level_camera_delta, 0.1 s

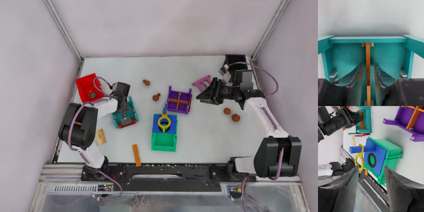R 173 748 470, -78 46 42, 56 81 16, 40. L -227 940 520, -18 84 50, 94 0 34, 15. Camera 968, -2 87 50, 100 3 0

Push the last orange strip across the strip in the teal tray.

R481501491494499494501 L500486498500500500510
